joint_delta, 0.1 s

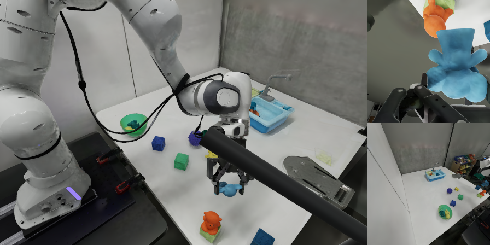R joints 5 28 -40 -124 -27 133 112, 366 -389 233, -44 -42 -79, 80 -58 -14, 73. Camera 62 -545 752, 50 60 -63, 77 -64 0

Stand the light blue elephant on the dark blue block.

R535643462621437441598460
